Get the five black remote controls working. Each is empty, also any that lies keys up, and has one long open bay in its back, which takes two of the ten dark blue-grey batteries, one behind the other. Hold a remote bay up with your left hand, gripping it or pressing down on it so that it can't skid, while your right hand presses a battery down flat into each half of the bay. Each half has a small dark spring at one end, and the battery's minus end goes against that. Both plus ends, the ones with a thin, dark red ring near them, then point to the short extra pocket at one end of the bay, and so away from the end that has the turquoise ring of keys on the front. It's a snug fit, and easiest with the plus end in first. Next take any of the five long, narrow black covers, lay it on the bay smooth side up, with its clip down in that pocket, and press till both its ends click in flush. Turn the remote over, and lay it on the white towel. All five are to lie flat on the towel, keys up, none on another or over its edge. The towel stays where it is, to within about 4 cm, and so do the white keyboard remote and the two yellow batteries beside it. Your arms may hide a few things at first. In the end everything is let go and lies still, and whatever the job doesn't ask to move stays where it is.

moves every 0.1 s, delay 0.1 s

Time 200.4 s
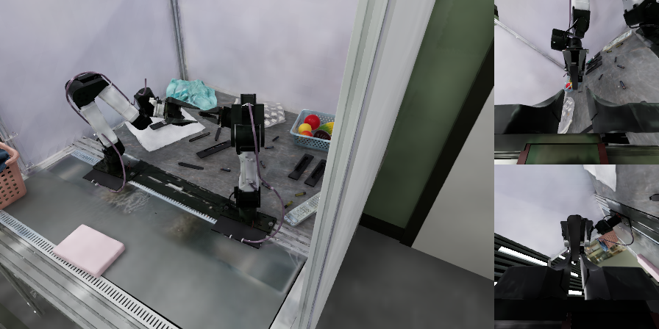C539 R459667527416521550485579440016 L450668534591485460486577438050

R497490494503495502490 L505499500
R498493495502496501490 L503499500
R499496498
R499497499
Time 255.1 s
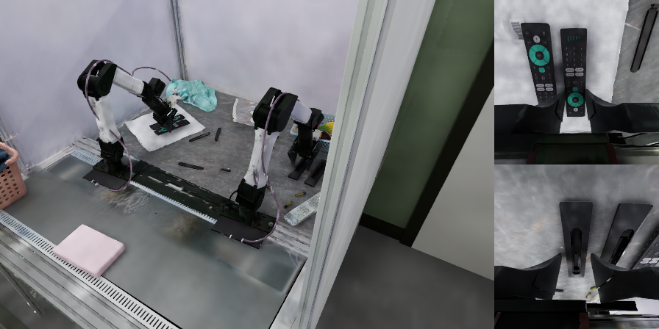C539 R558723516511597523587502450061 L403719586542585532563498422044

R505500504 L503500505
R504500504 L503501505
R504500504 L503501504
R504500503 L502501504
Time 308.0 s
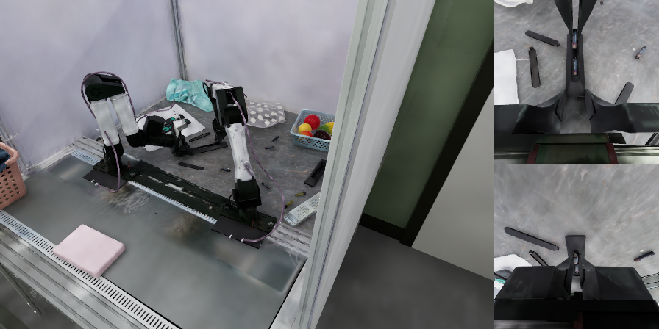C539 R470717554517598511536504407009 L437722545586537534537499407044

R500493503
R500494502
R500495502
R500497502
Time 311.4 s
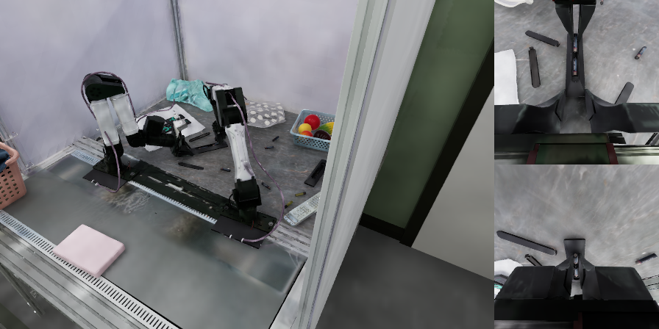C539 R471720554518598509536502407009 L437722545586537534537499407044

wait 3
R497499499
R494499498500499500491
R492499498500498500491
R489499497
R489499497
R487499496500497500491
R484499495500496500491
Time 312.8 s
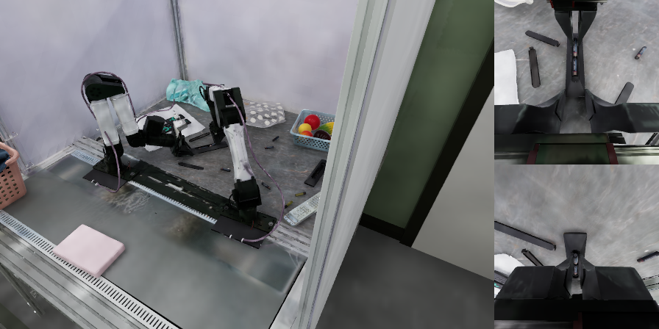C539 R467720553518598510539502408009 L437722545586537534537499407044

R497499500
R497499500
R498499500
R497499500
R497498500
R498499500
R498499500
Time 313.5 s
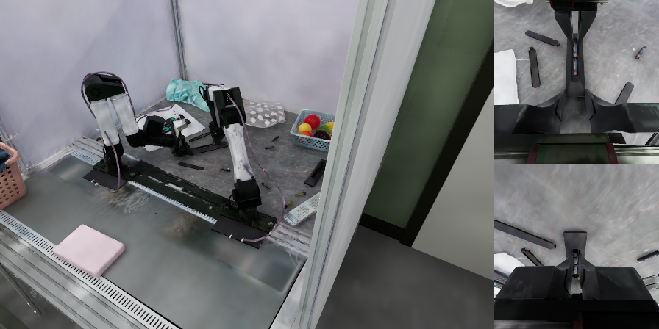C539 R467719553518598510540502408009 L437722545586537534537499407044

R498500500
hold
R499501500
hold
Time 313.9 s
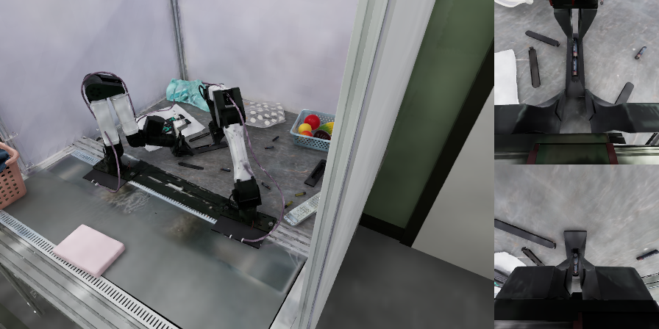C539 R467719553517598509540502408009 L437722545586537534537499407044

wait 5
R499501500501500500514
R499501500501500500511
R499501500500500500510
R501502501
R503501501
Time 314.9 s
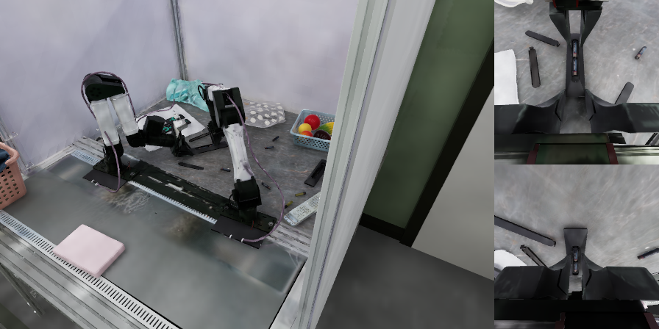C539 R465719552516598509540502408020 L437722545586537534537499407044

R504501502
R503488504504500500500
R502474506507500501500
R502475505507500501500
R502476505507500500500
R502476504506500500500
R503479504506500500500
R503480503505500500480
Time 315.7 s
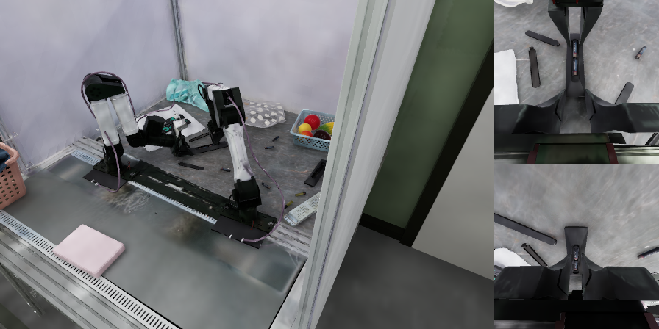C539 R465718552516598510540503409020 L437722545586537534537499407044

R503480504505500500480
R503482503505500500488
R503487502503500500500
R503495501
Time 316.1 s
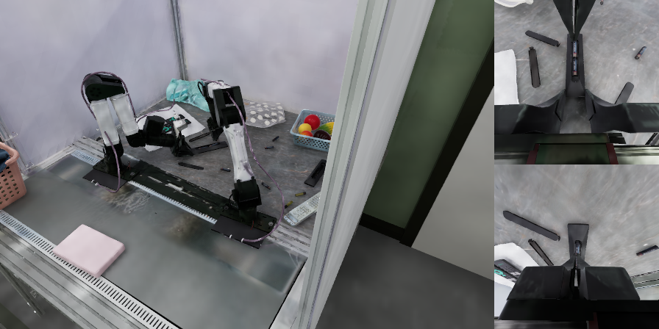C539 R465713553515598514540507409000 L437722545586537534537499407044

R502503500
R503509499
R503512499497500499500
R504514499497501499500
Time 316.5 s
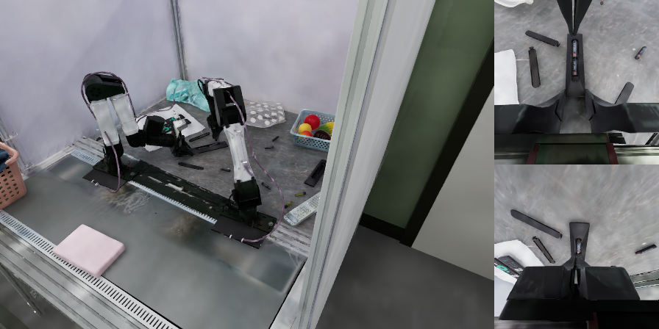C539 R465712553515598516541508409000 L437722545586537534537499407044

R505515500497501499500
R506518499496501499500
R507520500496501499500
R506520500496501499500
R505519500496501499500
R504518500496501499500
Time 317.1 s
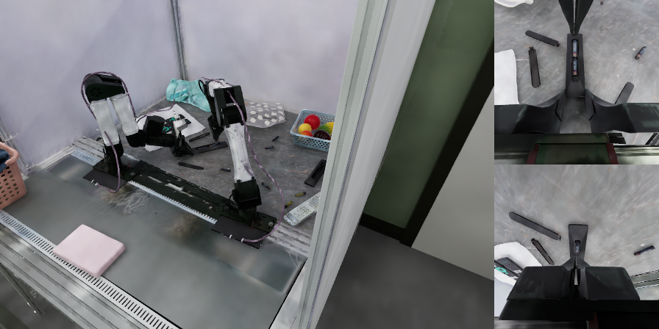C539 R466712553515598515540508409000 L437722545586537534537499407044

R503518499496501499500
R503518499496501499500
R503518499496501499500
R503517500497501499500
R502511500
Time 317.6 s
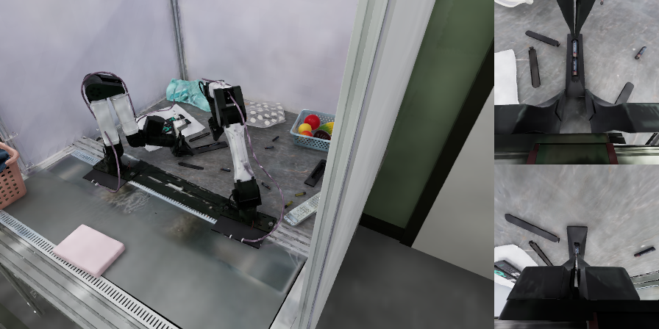C539 R467714553516598513540506409000 L437722545586537534537499407044

R501504501
hold
R499498501
R500498500
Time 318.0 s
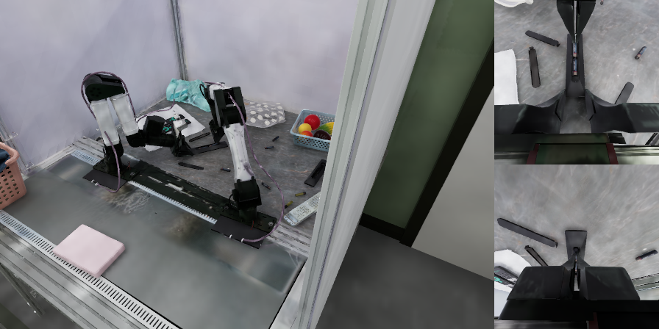C539 R467717553517598512540504408000 L437722545586537534537499407044

R500498500
R500498499
R500498499
R500498499
R500497500
R499497501
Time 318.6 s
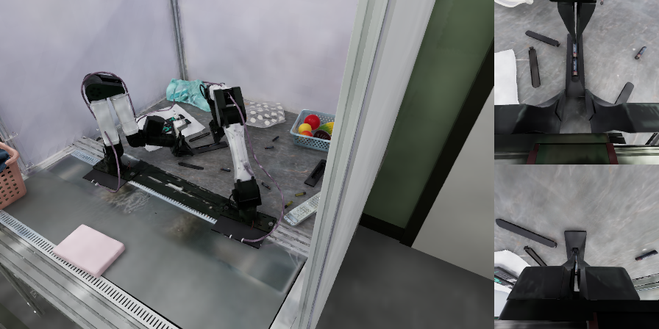C539 R467718553517598511540504408000 L437722545586537534537499407044

R499497501
R500502500499500500500
R500507499498500499500
R500511498497500499500
R500513498496500499500
R501516497496500499500
R501518497495500499500
R500518498496500499500
R501520497495500499500
R501521497495500499500
R501521496495500499500
R501520496495500499500
R501520496495500499500
R501520495494500498500
R501520495494500499500
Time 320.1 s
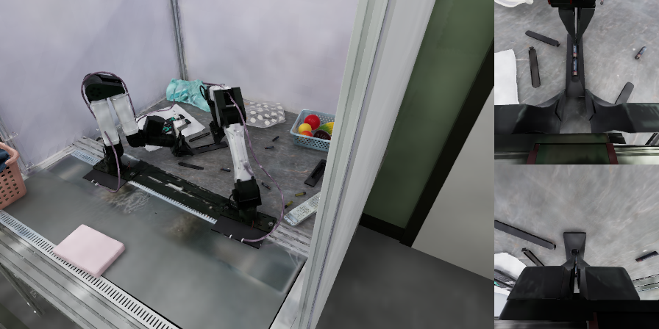C539 R468719553517598510540502408000 L437722545586537534537499407044

R500518496495500499500
R500515496496500499500
R500515496496500499500
R500515495496500499500
R500515496496500499500
R500515495496500499500
R500515496496500499500
R500515496496500499500
R500515496496500499500
R500515496496500499500
R500515495496500499500
R500515496496500499500 L500500500500500500519
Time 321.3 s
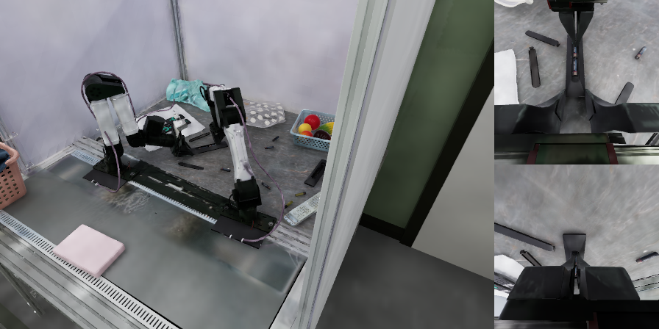C539 R468720553518598509540501408000 L437722545586537534537499407044

R500515496496500499500 L500500500500500500519
R500515495496500499500 L500500500500500500519
R500515495496500499500
R500515496496500499500 L501500498
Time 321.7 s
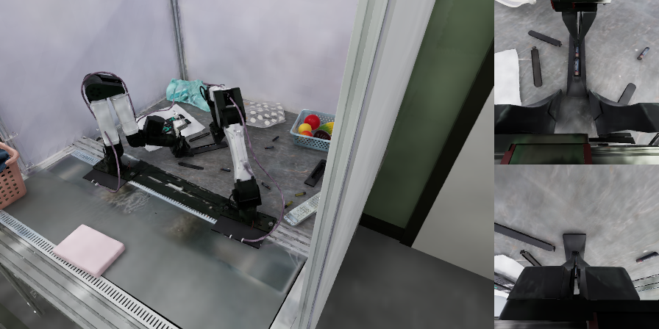C539 R468720553518598509540501408000 L437721546586537536539500408061

R500515495496500499500 L501500498
R500515495496500499500
R500506497499500500500 L501491498501501497500
R499496499501499501500 L501481499502501494500
R502488501503499501500 L502472498503501491500
R504480503505498501500 L503463498505501487500
R512474506506497501500 L509460496506503491500
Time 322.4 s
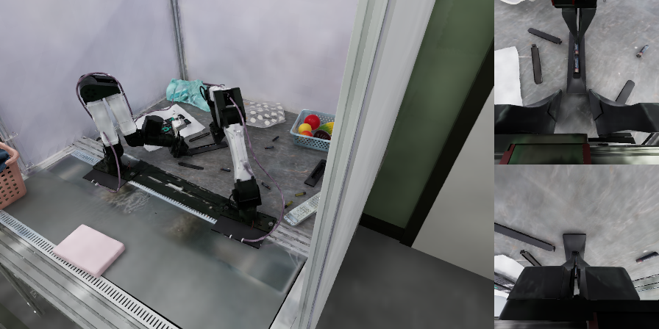C539 R468720553518598509540501408000 L435721545585538536539500408062

R520468508507495500500 L512460495505505496500
R530465510507494500500 L514464491504508504500
R535461511508492499500 L517467491503510510500
R537460511508490498500 L516475488502511516500
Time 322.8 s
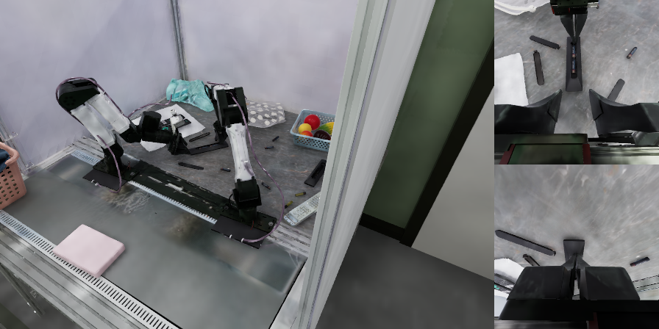C539 R472719554518598509541501409000 L434715543586538533536501407062

R537461511508489497500 L512483485501512520500
R537464511508488497500 L509488482500512521500
R538465512508487497500 L508486483501512520500
R539465514509487497531 L510487485501511520500
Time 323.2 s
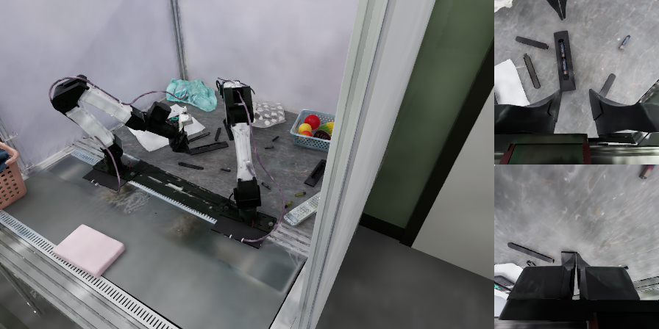C539 R484716555519598511547501412000 L437712538579556524524507403062

R539465515509487497531 L510488486501511520500
R539466516510487496526 L511489487502511519476
R538466518510487496500 L511489488502511518476
R538468520511486496500 L512490488502511517482
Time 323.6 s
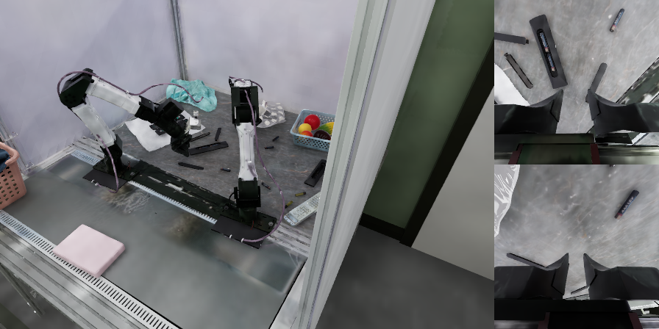C539 R499715557520597512555499417030 L438712532562578512508508401047

R539469521511487496500 L513491488502510517500
R540473522511487496500 L514493488502510517500
R539476522511487495500 L514494488502511517500
R539481523511487495500 L514496489501511517500
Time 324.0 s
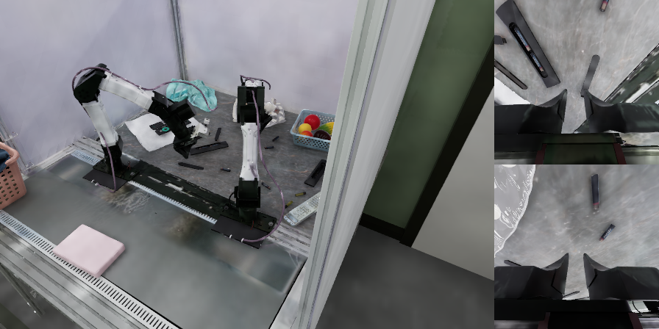C539 R511714559521596516562499422030 L438713527541591505495508400038

R538485523510486495500 L514497489501511517500
R526485520509489496500 L513494493501508509500
R524489519508490497500 L513494493501507508500
R520491519507490498500 L512494493501507507500
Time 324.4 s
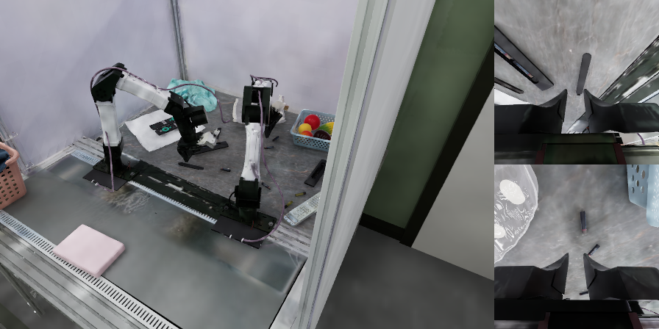C539 R523714561523595521568499427030 L438715524521598501484504401038

R521492520507491498500 L517494493501507507500
R516490519507493499500 L517495495502506503500
R514488518508493499500 L514494496502505502500
R510486518508493499500 L515493497502504500500
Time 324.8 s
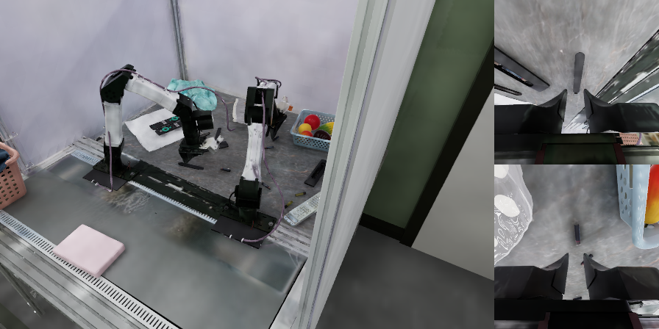C539 R528716562524595521572498431030 L439716522509600499479501402038

R509486518508493499500 L519493497501504499500
R509487518508494499500 L519494497501504499500
R509488517508495500500 L517495497501504499500
R509487518508495500500 L517494497501504499500
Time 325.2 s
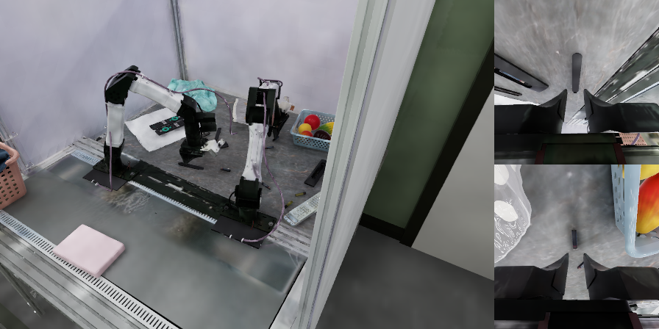C539 R532717563524594523575497434030 L439716521502600499476500403038

R509487518508495500500 L517495496501504499500
R507486518508496500500 L518495497501503498500
R504486517508496500500 L517495498501503496500
R502484516508497500500 L517494499501502495500
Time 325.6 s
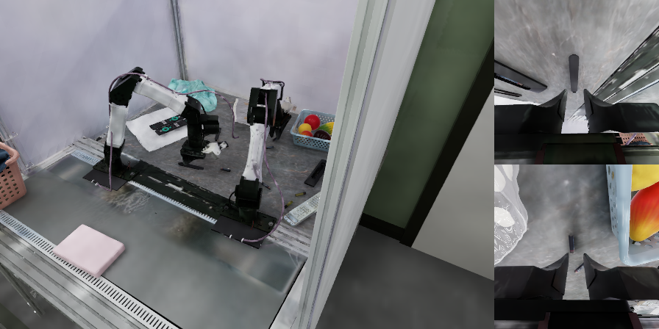C539 R535718563524594523576497435030 L439717520496600499474498404038

R500484516508497500500 L517493499501502494500
R500484516508497500500 L518493499501502493500
R500484516508498501500 L519494499501502493500
R500484514507498500500 L517495500501501493500
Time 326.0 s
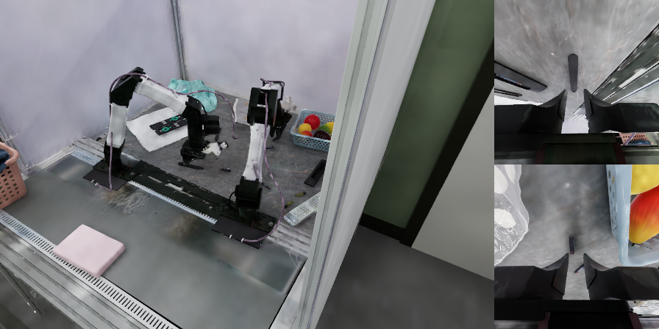C539 R535718564524594525577498436030 L439716520496600499473498404038

R500487511506499500500 L513497500501501495500
R500491505503499500500 L507499501501500497500
R500494501 L505500501
R500495500 L504500501
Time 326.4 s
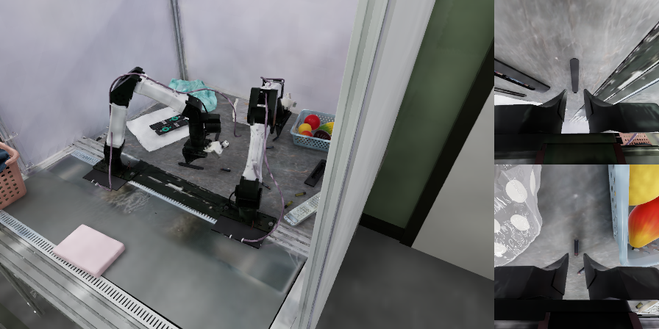C539 R535715567523593530578501437030 L442715520499600500472499404038

R500495500 L502500500
R500495499
R500496499
R500497498
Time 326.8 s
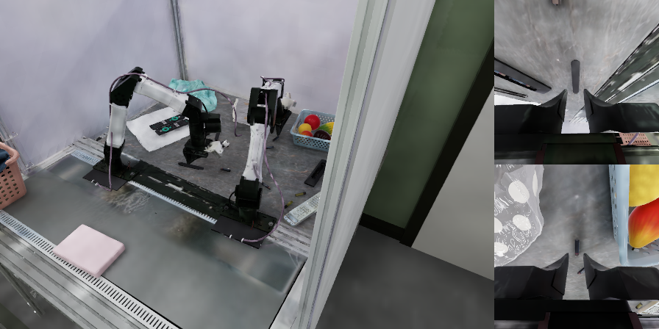C539 R535715568523593530578501437030 L443715520501600500472500404038

R500497498
R500497498
R500497498
R500497498
R500497498
R500497499
R500498499
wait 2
